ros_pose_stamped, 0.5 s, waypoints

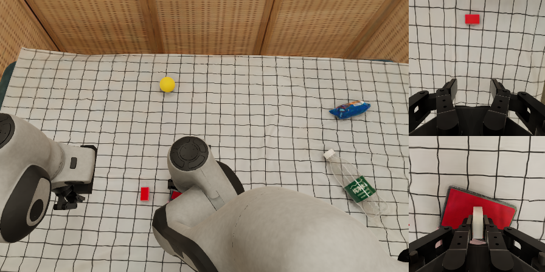R 395 31 47, 0 1 -100, 3 -100 -1, 14. L 373 293 174, 0 0 -100, -100 -4 0, 51. Camera 231 -1 870, 37 1 -93, 3 -100 0
right_pose: {position: {x: 0.3951, y: 0.0310, z: 0.0466}, orientation: {x: -1.000, y: -0.016, z: -0.001, w: 0.004}}
right_gripper: {position: 0.0135}
left_pose: {position: {x: 0.3727, y: 0.2935, z: 0.1737}, orientation: {x: -0.719, y: 0.695, z: 0.002, w: 0.001}}
left_gripper: {position: 0.0507}

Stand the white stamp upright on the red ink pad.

right_pose: {position: {x: 0.3942, y: 0.0310, z: 0.0486}, orientation: {x: -1.000, y: -0.017, z: 0.000, w: 0.003}}
right_gripper: {position: 0.0465}
left_pose: {position: {x: 0.3730, y: 0.2936, z: 0.1723}, orientation: {x: -0.721, y: 0.693, z: -0.003, w: -0.001}}
left_gripper: {position: 0.0512}
